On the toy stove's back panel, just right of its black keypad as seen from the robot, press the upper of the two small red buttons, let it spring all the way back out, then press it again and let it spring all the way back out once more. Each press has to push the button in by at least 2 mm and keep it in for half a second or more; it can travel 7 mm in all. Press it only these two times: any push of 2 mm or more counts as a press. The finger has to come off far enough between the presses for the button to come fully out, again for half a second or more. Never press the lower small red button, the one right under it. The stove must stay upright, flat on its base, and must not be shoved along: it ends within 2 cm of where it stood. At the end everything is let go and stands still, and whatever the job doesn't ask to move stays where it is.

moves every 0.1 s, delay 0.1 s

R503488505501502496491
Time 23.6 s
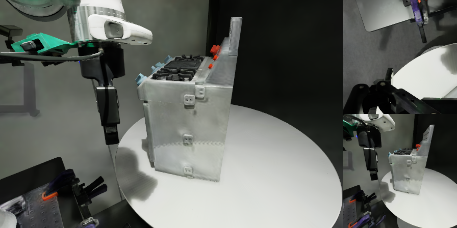C529 R469555324496597478464519591088e367447294

R507476509502504493491
R514457519504507487478
R519443528505510483485
R522437536506512480472
R523437542507512480483
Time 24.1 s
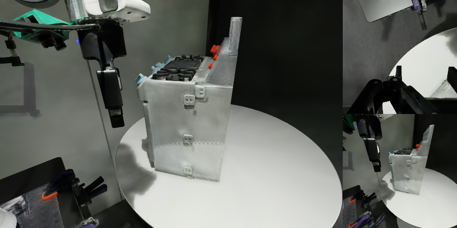C529 R475543330509598480474521594063e363448294

R526444547508513480469
R530450551508513480478
R530461549507512483473
R530469545506511485483
R531476540505510487485
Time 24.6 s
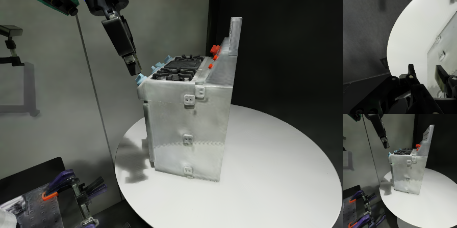C529 R484525348531594486491517598024e360449295

R534480538504510487478
R537482537503510487485
R538483537503509487488
R538484538503509487500
R538485539503509487500
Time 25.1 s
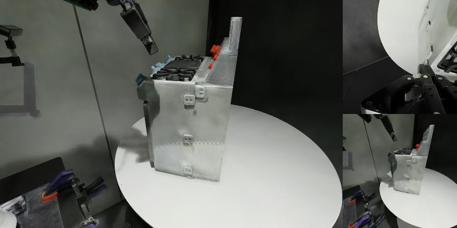C529 R492519361543589488503512599001e364447301

R538486540503509486500
R538488540503509487500
R536490538503508488499
R533491534503507489499
R529492529503506491499
